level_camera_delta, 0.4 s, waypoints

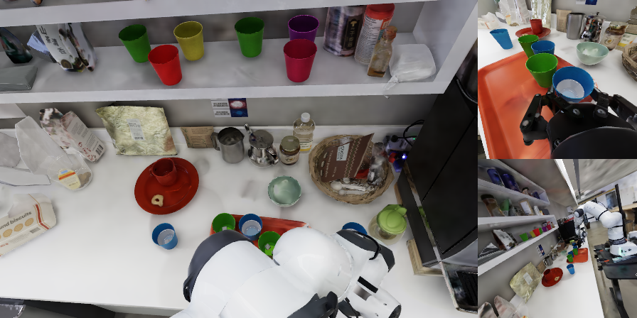R 91 979 322, -52 52 68, 79 0 61, 82. Camera 1029, -9 82 57, 99 11 0

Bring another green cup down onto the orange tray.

R524432467502504502499
